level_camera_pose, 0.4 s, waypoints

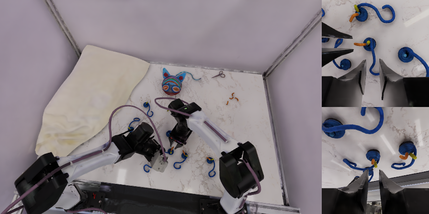R 71 797 195, -7 99 -12, 82 -1 -57, 18. L 11 799 163, 75 65 -13, -48 39 -78, 22. Camera 864, 1 90 44, 100 -1 0
R518699299493599488582499443018 L503700291575565487452539422022

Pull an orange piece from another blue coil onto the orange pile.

R518701298492599488582500443019 L504701289575563482450538422022
